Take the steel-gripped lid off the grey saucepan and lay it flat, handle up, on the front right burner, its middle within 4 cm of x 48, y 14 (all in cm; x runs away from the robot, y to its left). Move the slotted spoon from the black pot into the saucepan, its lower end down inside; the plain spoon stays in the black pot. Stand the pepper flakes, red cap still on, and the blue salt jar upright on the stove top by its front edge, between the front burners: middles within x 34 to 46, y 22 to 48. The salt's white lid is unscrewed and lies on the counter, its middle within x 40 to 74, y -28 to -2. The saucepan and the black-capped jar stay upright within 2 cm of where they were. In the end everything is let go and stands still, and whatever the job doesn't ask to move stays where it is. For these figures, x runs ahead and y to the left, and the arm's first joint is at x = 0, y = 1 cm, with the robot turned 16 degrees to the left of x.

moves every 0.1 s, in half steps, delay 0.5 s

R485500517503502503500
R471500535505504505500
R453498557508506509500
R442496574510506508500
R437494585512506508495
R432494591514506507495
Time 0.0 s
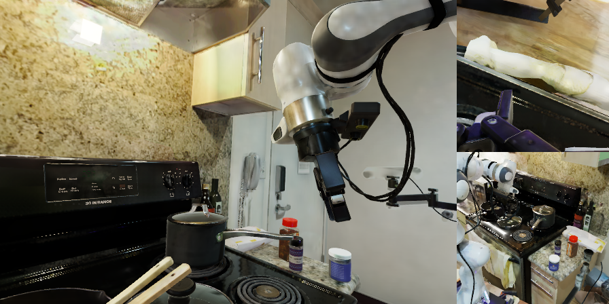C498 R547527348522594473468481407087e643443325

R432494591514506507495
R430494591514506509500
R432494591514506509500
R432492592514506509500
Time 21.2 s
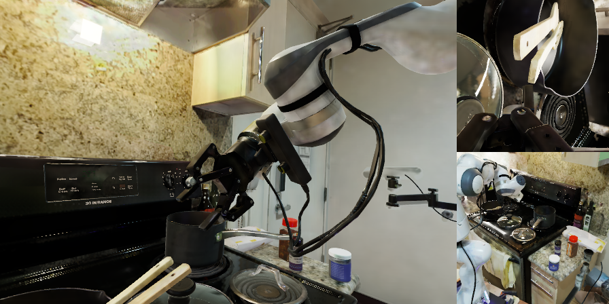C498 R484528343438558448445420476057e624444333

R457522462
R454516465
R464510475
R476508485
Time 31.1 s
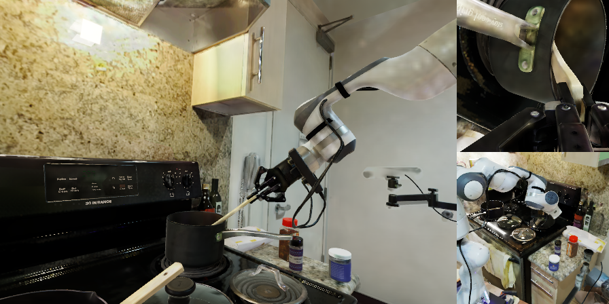C498 R516531426422562495438421499008e628444340

R493492508500500502509
R497490503
R498492500
R500496498
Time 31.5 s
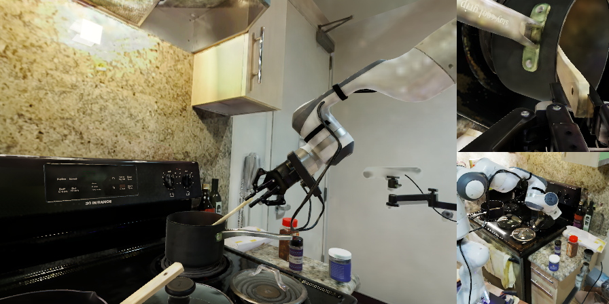C498 R515533427422562496438422498023e627445341

R501498496
R501500496
R501500496
R501500496
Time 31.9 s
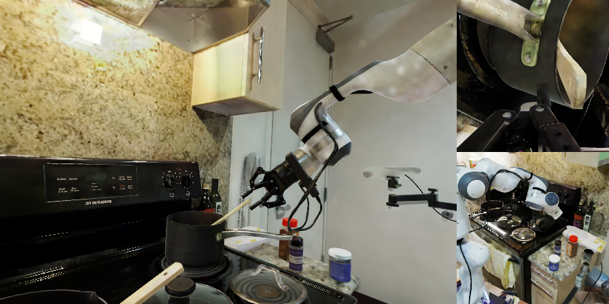C498 R514533428422562497438422497038e625445342

R501500496
R501500496
R502500498
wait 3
R520486500
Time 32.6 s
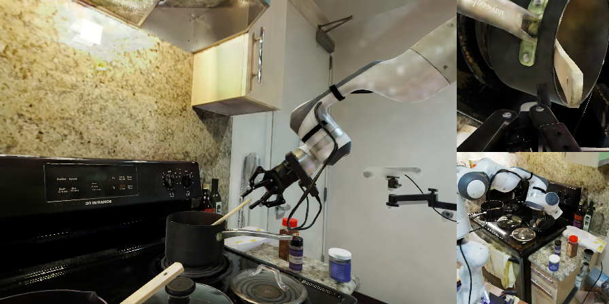C498 R514533428421562497438421497038e625445342

R537472500
R559468510504494491500
R577464514508486482500
R587474524511480475510
R588486536514476470510
R580500548515474466512
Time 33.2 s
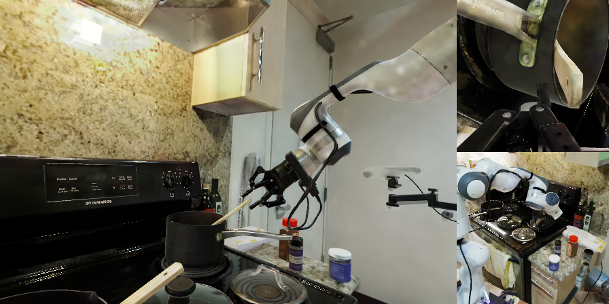C498 R514533429422562497438421498038e626445342

R573514556515474464505
R565524562514474462509
R560534569516472460506
R555540576515472458509
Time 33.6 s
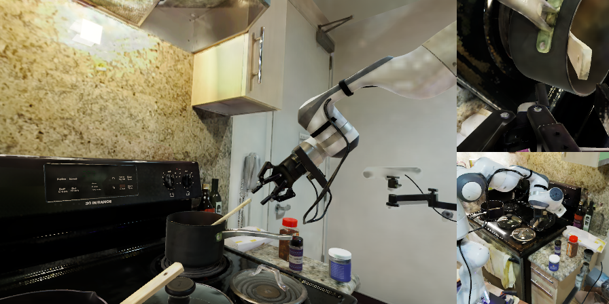C498 R526529432429570493431428489048e630444341

R552542581517470457505
R551542583518468459509
R549542586518468459505
R549544586518468459511
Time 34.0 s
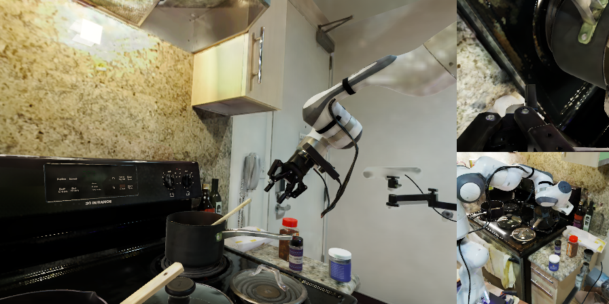C498 R537531439442581490422442476058e628445343

R549544586518466459506
R549542584518466459510
R546538580517468464505
R535528566512474471500
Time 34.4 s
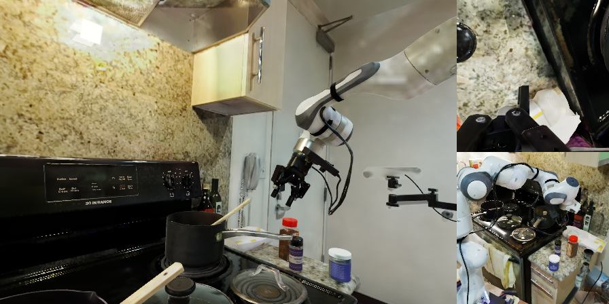C498 R545536448460591490417459463068e621447349

R531522557511478475505
R527518549509480477505
R524514544508480480500
R521512539506482482500
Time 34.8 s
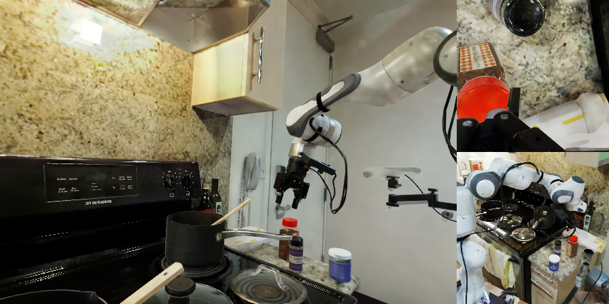C498 R553543458479597493417478449080e613451354

R517510533505484485500
R512506526504486489500
R511504524504488489500
R511504524504488489500
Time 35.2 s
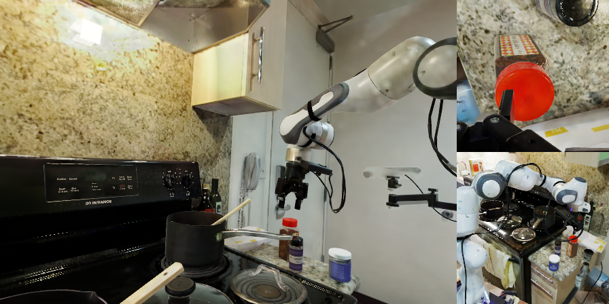C498 R557546464488599496419488443085e608454358

R513504524506486489500
R514506526506486489500
R511506522504488491500
R506502519503490493500
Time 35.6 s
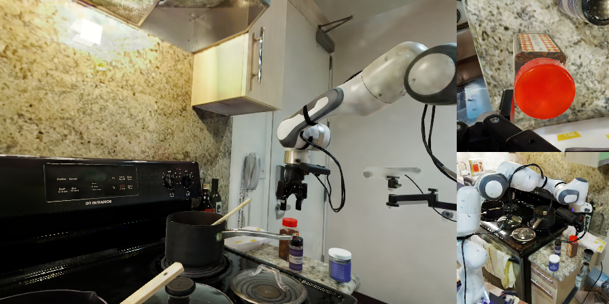C498 R559548467495600497421494439085e606455360

R503500516503492495500
R503498514503492497500
R503498512502492498500
R503498512502492498500
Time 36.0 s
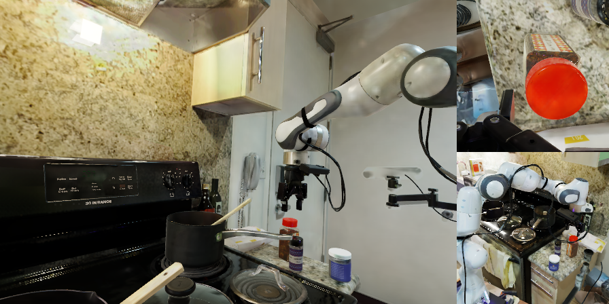C498 R561548469499600499422498437085e605456360

R500498510502494498500
R499500506
R496502501
R496502499
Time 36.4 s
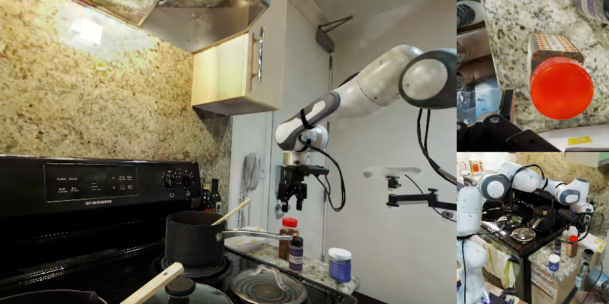C498 R561549470499600499423499437085e604457361

hold
hold
hold
hold
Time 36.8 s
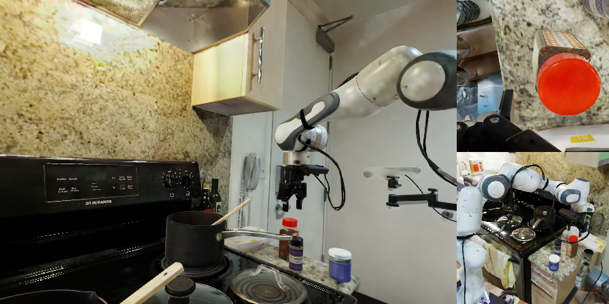C498 R562548471500600500424500434085e604457361

hold
hold
hold
R497518503500504500500
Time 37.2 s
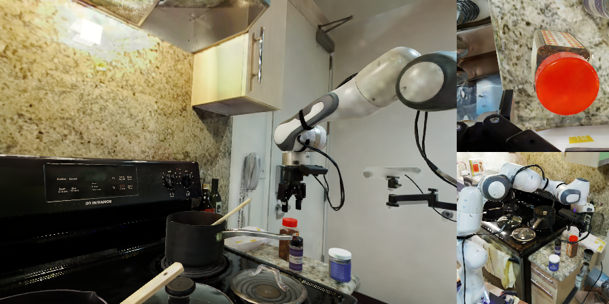C498 R561549471501600500425500434085e604458362

R491536508500510500500
R491560508500514500500
R490578510500520502500
R488584511503516503500
R489582506503512505500
R490568502503510505500
R490554500501508506500
R490532500502508508460
R490518500502508508460
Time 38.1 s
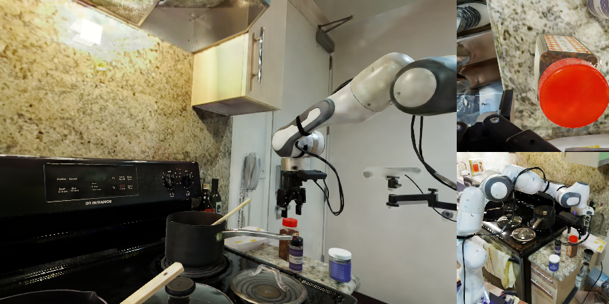C498 R561557472503600499422502438085e601460364

R492508500504506507460
R492506500504506507460
R492506500504506507460
R494506499502506508460
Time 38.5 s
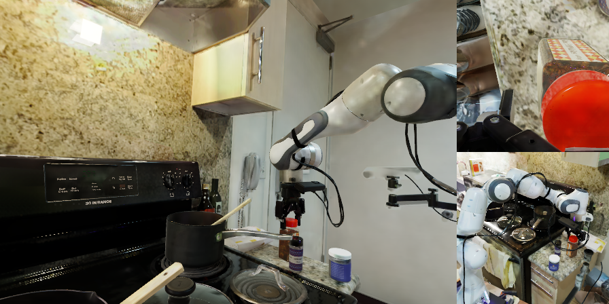C498 R561566472504600498421502438081e599462366

R493506497502506508460
R497506495501504506460
R498506492
R500506492
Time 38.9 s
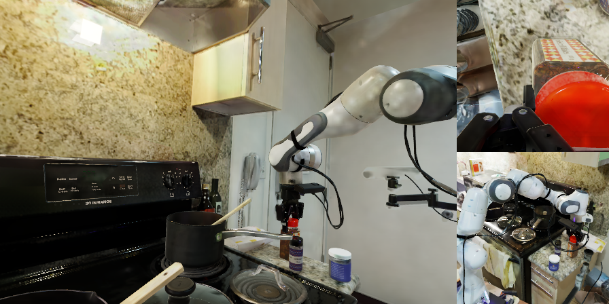C498 R561566473504600499421502439057e598463366

R500506490
R498506490
R498486490
R498466490
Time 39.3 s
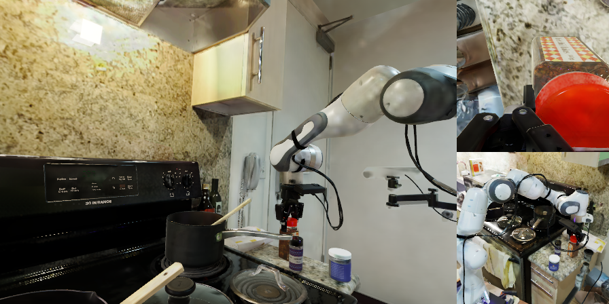C498 R560566474501600500420501441057e599462366

R498434492
R500404492
R502392498
R507390503
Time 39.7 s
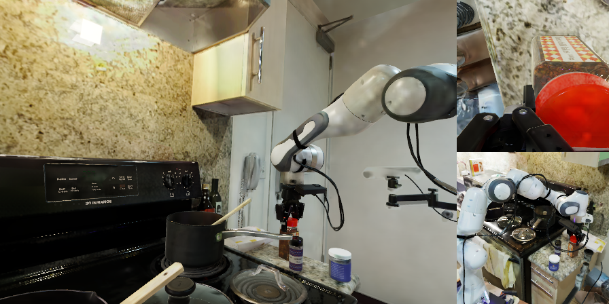C498 R560566474500600501419500441057e599462366

R511414506501500494490
R514440509502500491490
R514460509502498489490
R515468511502498489490
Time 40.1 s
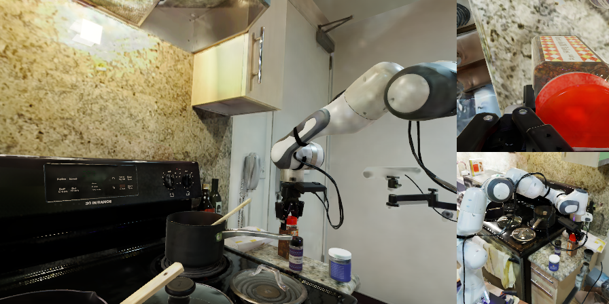C498 R559563472498600500419498441057e600461365

R515470511502498489490
R515470511502498489490
R511472512502498491490
R506478509
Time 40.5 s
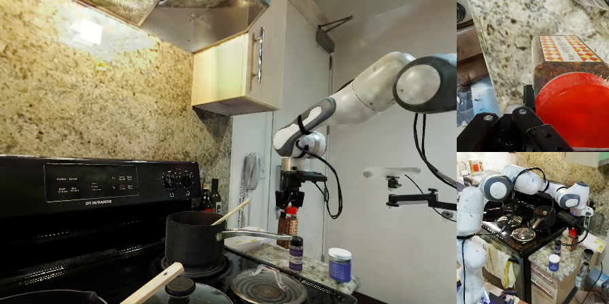C498 R558554471496600499419496442057e603458363

R501488506
hold
R500504502
R500506502
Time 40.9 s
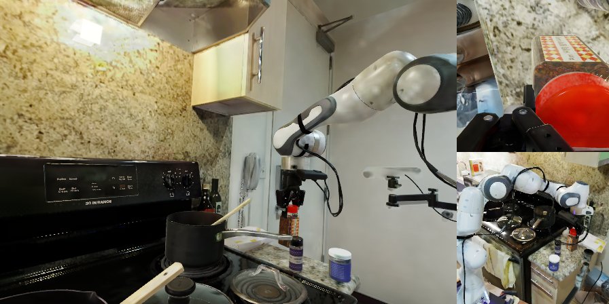C498 R560552471499600499419499441057e603458363

R500506502
R500506502
R500506502
R500504502
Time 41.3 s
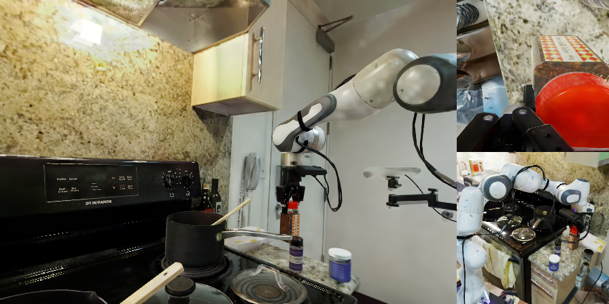C498 R560549472501600500420501441057e603458363

hold
hold
hold
hold
R513480495
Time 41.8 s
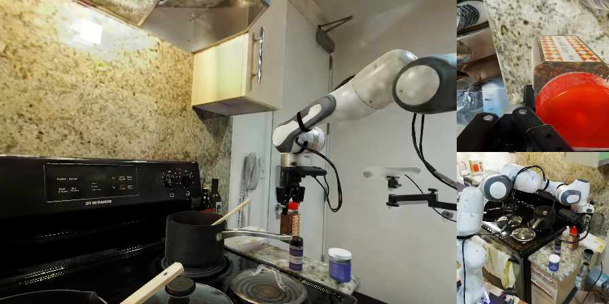C498 R560550472501600500420501441057e603458363

R530462487
R549438469
R563416450498496502490
R563414423497496503490
R557420406495494505490
R544436390495494505490
R531450381497496505490
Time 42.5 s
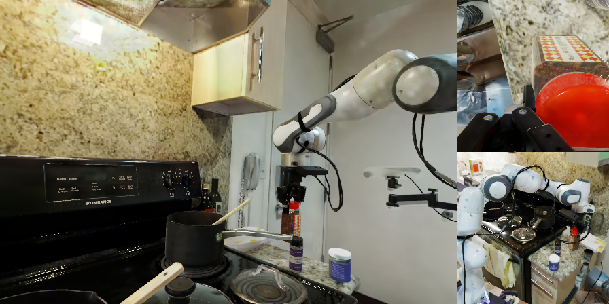C498 R563548473502600501419502441057e605457361

R520464373497496505490
R512474368497496505490
R504482366497496505490
R499486365497496507490
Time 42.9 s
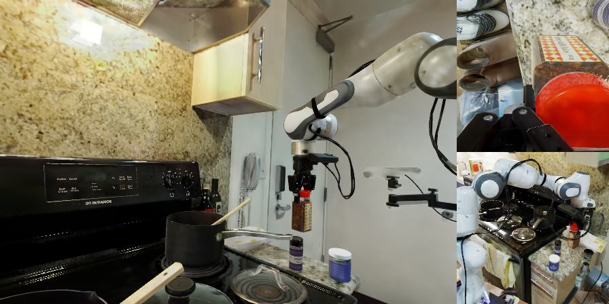C498 R572536467503600501420503440057e613451355

R495488366497494507490
R494490366499494504490
R490494369499494504490
R488496370499496504490
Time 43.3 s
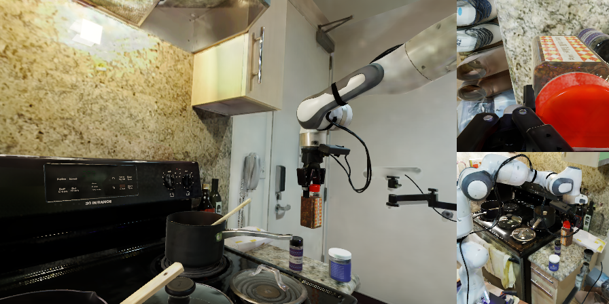C498 R574530454503600501421503439057e625446347

R486498370499496504490
R487500372
R487500376500496502490
R485502376
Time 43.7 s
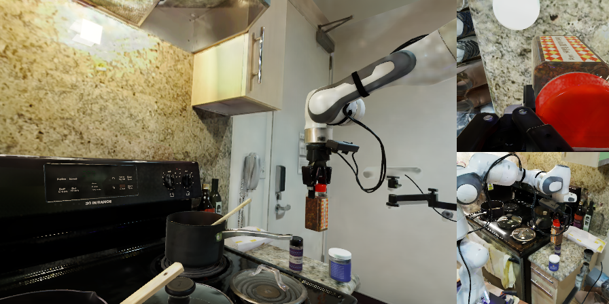C498 R573529441502600500422502438057e635444340

R484502379500494502490
R484502381500494502490
R483504383
R481504385
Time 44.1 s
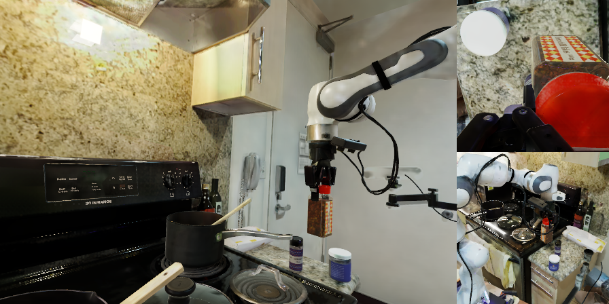C498 R570529426502600500422501437057e644444334

R480504388500496502490
R477506386
R475506387
R473506387498496502490
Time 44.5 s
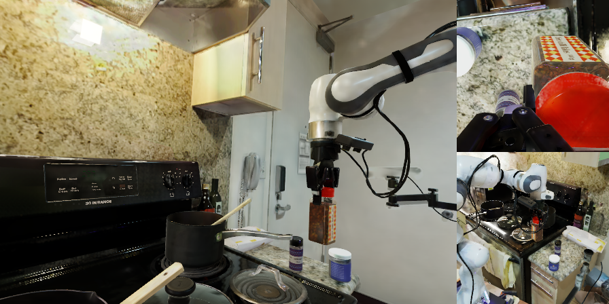C498 R565529409501600499424501436057e651445328

R471506386
R467506384497496505490
R465506387497498505490
R464506389497498505490
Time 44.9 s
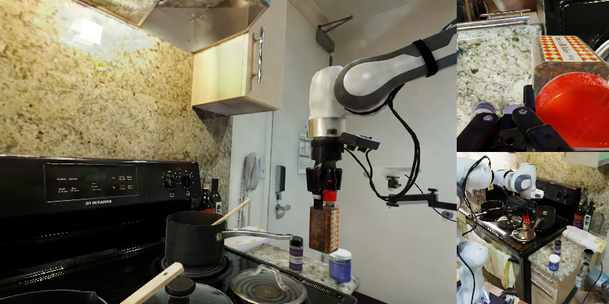C498 R561530397502600501424502434057e655445325

R460508392497498505490
R459508396497498505490
R456508399497498505490
R452510402495498505490
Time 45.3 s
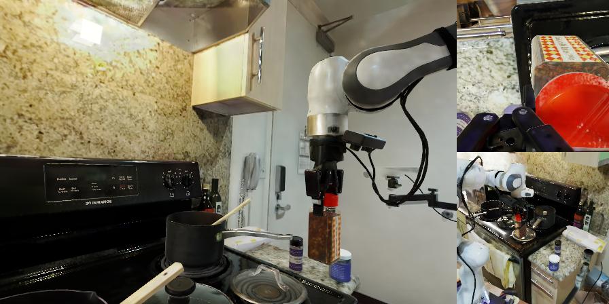C498 R555530382502600502426503433057e657446323

R447510405495498505490
R441512408
R436512412
R430510415496498501490
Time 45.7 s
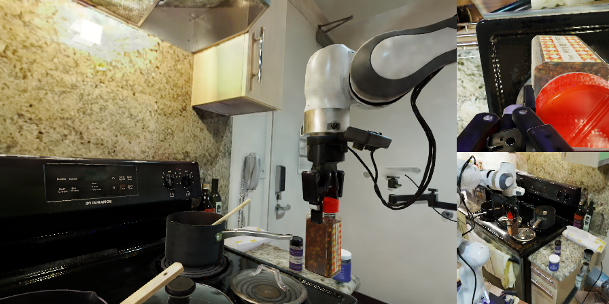C498 R548531369503600502427503432057e657446322

R425506416
R419506419
R415506420
R414506423494498501490
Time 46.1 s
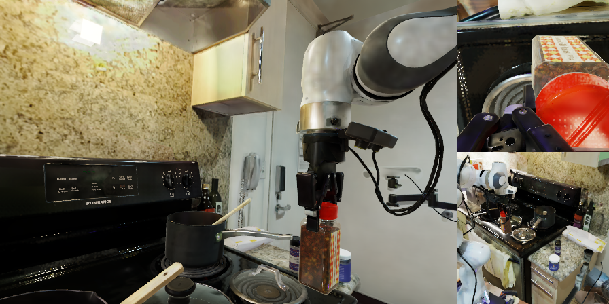C498 R541532356501600502428502431057e655446323

R412506425
R412506425
R411506427494498499490
R409508428
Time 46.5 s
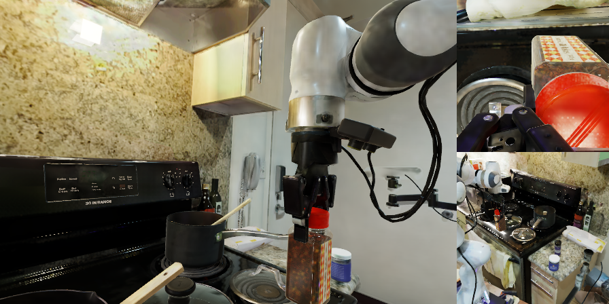C498 R532532346501600502429502430057e648444323

R407510430
R406512432494498499490
R404514435
R402516437
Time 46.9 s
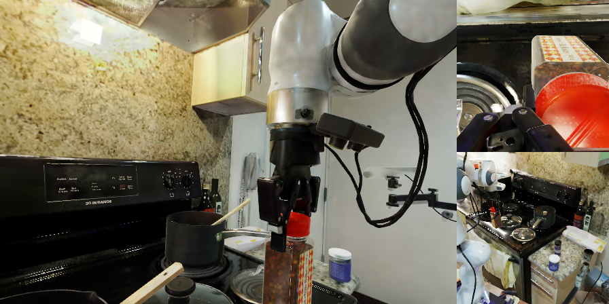C498 R522533338500600502430502429057e639443324

R403524441496498501490
R404530445
R415542455
R426548463500498500490
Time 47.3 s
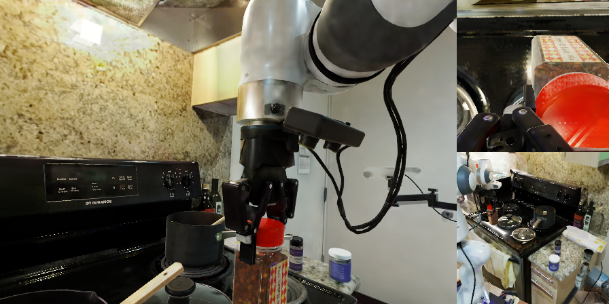C498 R509534328501600501431501428057e627444326

R443546471
R459544480
R474536485
R483530489
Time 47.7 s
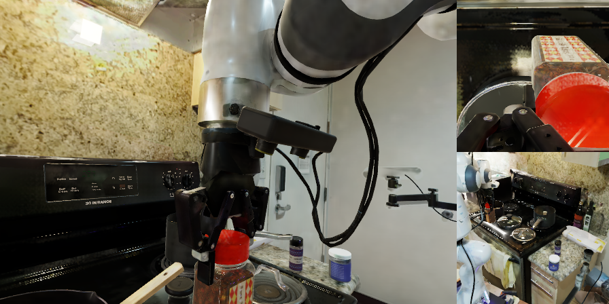C498 R498537321500600500431500427057e616445327

R490524490
R494516491
R496516491
R498516490
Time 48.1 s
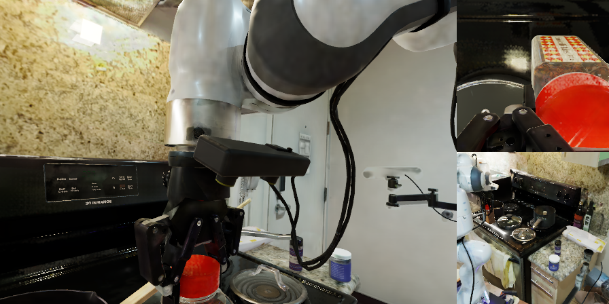C498 R491545318501600499432500427057e607448327

R498520492
R500522492
R500520492
R502516491
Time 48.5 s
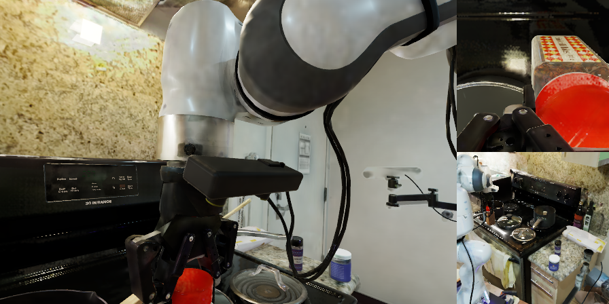C498 R489548318501600499432500427057e604449328

R505510493
R507506492
R507504492
R507504492502498500521
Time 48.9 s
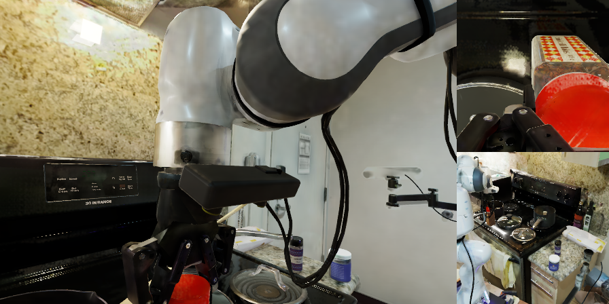C498 R488550318501600499432500427057e603450328

R507502496502498500521
R506500499500500500521
R504500501500500500513
R505500503
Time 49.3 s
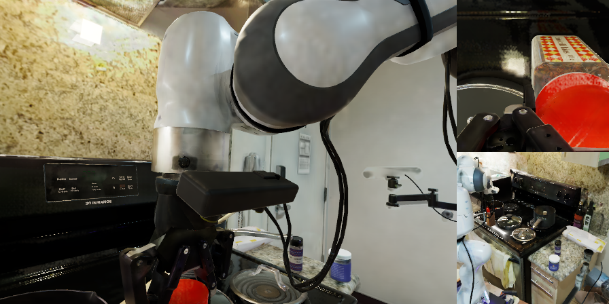C498 R488551318501600499432500427057e602450328

R505500503
R505500503
R505498503
hold
